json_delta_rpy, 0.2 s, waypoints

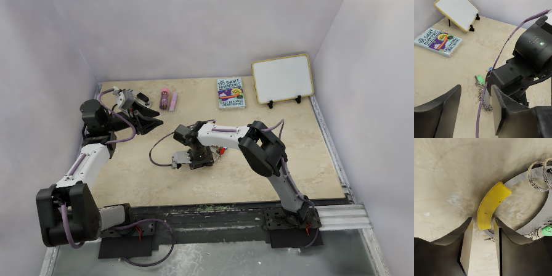R 253 -3 13, 0 -1 -100, 97 25 0, 27. L 314 171 266, 37 -93 -4, -92 -38 10, 39. Camera -149 13 879, 52 -2 -86, -4 -100 -1

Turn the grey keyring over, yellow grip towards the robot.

{"right": {"position": {"x": 0.4, "y": 0.9, "z": -1.6}, "rotation": {"roll": 0.4, "pitch": 0.1, "yaw": 0.0}, "grip": 0.18}, "left": {"position": {"x": 0.1, "y": 0.0, "z": 0.3}, "rotation": {"roll": 0.0, "pitch": -0.1, "yaw": 0.0}, "grip": 0.46}}
